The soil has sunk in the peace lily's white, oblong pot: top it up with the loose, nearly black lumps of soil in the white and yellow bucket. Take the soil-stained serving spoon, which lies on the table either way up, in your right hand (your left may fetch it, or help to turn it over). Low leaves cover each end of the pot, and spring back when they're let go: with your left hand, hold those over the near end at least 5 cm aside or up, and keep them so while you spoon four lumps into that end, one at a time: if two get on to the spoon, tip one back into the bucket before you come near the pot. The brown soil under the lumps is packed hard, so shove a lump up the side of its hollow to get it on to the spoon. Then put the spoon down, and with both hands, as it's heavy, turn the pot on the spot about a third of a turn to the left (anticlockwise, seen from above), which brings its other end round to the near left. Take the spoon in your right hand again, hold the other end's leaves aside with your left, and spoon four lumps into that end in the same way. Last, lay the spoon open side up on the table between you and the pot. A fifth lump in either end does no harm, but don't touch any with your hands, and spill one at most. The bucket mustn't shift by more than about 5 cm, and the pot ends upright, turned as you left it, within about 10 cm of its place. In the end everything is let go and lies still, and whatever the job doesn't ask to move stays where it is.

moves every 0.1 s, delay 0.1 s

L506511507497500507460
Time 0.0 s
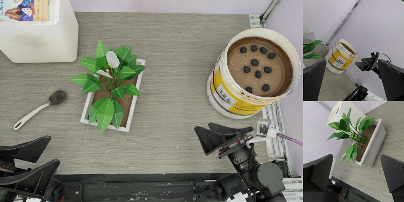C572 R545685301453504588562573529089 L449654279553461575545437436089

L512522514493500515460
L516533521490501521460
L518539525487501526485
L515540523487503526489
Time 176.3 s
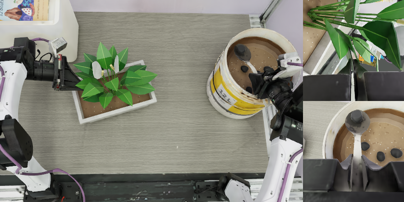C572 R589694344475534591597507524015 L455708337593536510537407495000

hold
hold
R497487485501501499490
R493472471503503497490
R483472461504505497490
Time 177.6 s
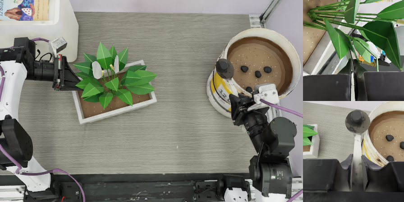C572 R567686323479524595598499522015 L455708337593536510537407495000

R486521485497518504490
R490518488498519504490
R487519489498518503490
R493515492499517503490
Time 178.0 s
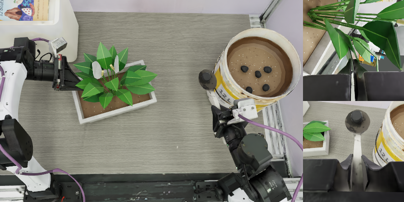C572 R554690315478523595598502522015 L455708337593536510537407495000

R494511492500517503490
R491513493499515503490
R482516490499512502490
R484516492499510501490
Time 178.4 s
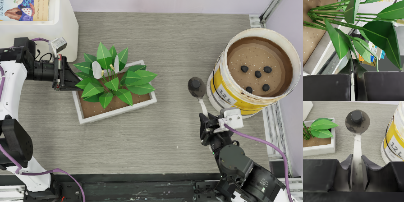C572 R546694311479523595598505520015 L455708337593536510537407495000

R486516491499510501490
R485515489500510501490
R478516484500508501490
R483516486500508499490
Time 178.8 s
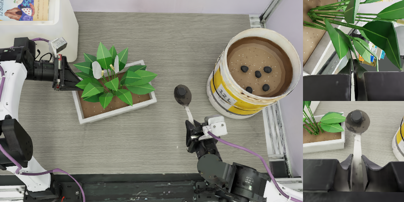C572 R536698306477525594597508521015 L455708337593536510537407495000

R486516487501509498490
R487512485502509499490
R482510481503508500490
R486504486504508500490
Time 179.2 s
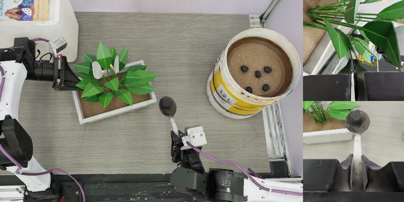C572 R526706299476529593597506523015 L455708337593536510537407495000

R487502486505509500490
R487500485506509500490
R481499481506507499490
R486498485507506499490
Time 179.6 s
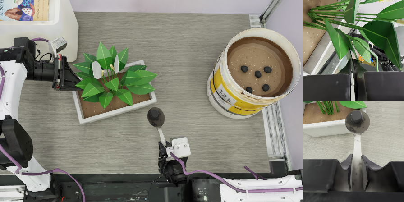C572 R516711292477532592597506522015 L455708337593536510537407495000

R487498488508506498490
R484495488509505498490
R476494485509504497490
R480494488510502496490
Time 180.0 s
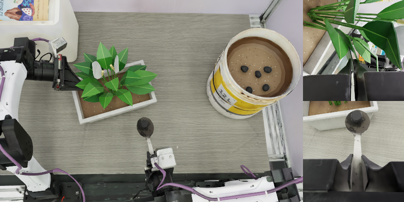C572 R507715285479535591598507520015 L455708337593536510537407495000

R479493492510502496490
R476491495509501496490
R467491494509500495490
R472493495509499495490
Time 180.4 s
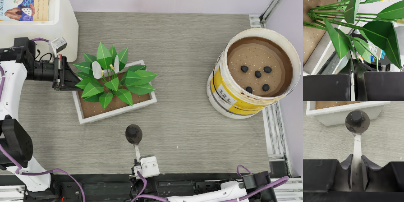C572 R498717280481536591598506518015 L455708337593536510537407495000

R471494498508498494490
R469493502507498494490
R459491503505498495490
R465493505505499495490
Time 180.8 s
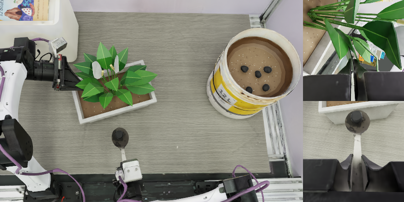C572 R487718278479536591598505520015 L455708337593536510537407495000

R466496510503500493490
R467497515502500492490
R461496518501500493490
R469498516501500493490
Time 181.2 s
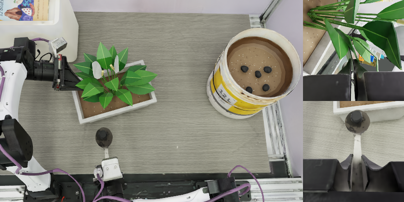C572 R474717279479539590598505521015 L455708337593536510537407495000

R474499522500499491490
R477499528498499490490
R474498536496499490490
R479499533497500491490
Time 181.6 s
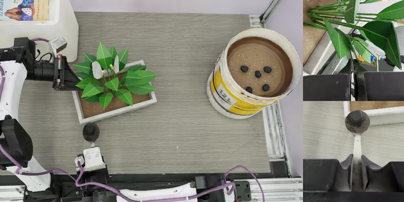C572 R464717285479544587598504522015 L455708337593536510537407495000

R491504535495498486490
R503508536494496481490
R509507532494496480490
R515508532493495477490
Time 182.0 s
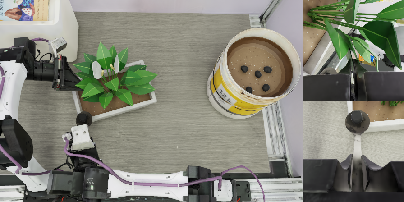C572 R458717296481552583597500523015 L455708337593536510537407495000

R520511528493494474490
R520512520494494475490
R519512516495495478490
R518510514497496481490
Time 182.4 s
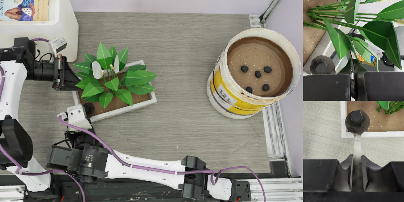C572 R460718305485562577595488528015 L455708337593536510537407495000

R517508514498497484490
R515506513499498486490
R514505513500499487490
R512504511501500489490
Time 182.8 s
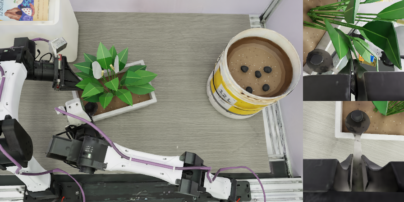C572 R461719309487566574593482532015 L455708337593536510537407495000

R512505507503491479490
R512505504505483470490
R511504503507474461490
R513504503508470456490
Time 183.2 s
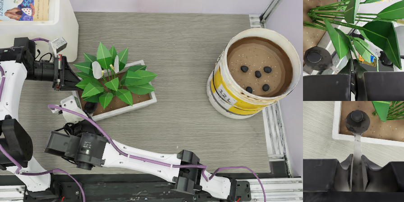C572 R461719310487567574587472540015 L455708337593536510537407495000

R514501502508472458490
R513497500507475462490
R512495499509467455490
R511497498511459446490
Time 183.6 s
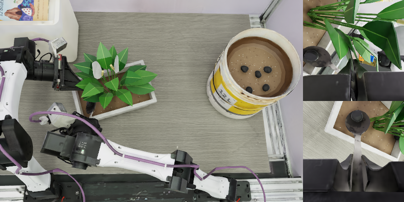C572 R461718312488567574557444560015 L455708337593536510537407495000

R512498498510461447490
R511498498510467454490
R510499500508479467490
R510499501506489477490
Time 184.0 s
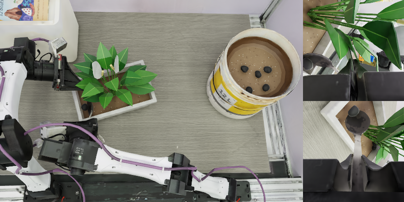C572 R461717311487567573514428568015 L455708337593536510537407495000

R510499501505495485490
R510500500505498489490
R510500500505499491490
R509500500505500492490
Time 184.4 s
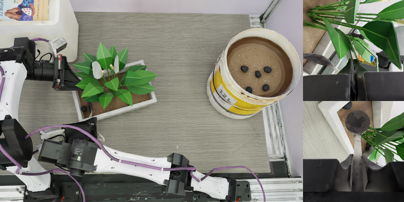C572 R461718312488567573502427568015 L455708337593536510537407495000

R508496500505501494490
R506494500504501496490
R504495501503501497490
R502497502
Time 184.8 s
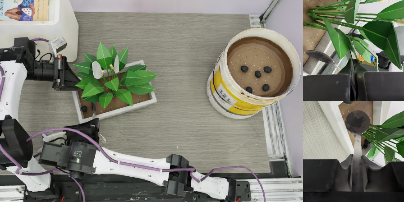C572 R463717311491566575497425566015 L455708337593536510537407495000

R501501502
R500504501
R500504501
R499503500
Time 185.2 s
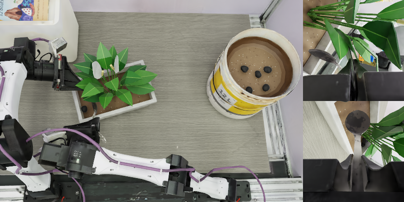C572 R464716311492565576496424565015 L455708337593536510537407495000

hold
hold
hold
hold
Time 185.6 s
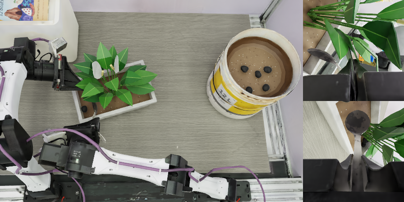C572 R464717311493565576496424565015 L455708337593536510537407495000

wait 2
R497492498506501507490
R494485496513502512490
R500484485520501516490
R503474475525501522490
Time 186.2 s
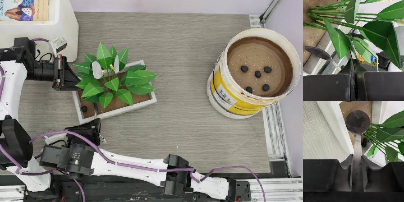C572 R464721311494559581495419559015 L455708337593536510537407495000

R506469462519499523490
R503467454512498522490
R501473452506498520490
R505479468504501516490
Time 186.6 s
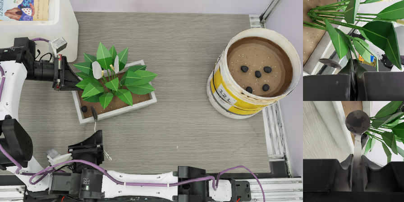C572 R466717299484546587502412547015 L455708337593536510537407495000

R518482474502502513490
R529480476500502512490
R537478472499501511490
R543476473499500512490
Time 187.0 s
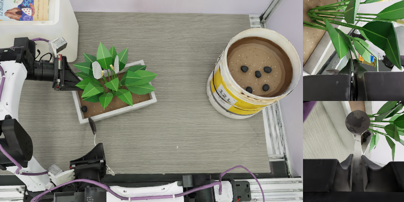C572 R470715288478544587508412547015 L455708337593536510537407495000

R547477477499500511490
R551482484499501510490
R537486492500502508490
R538488495500502507490
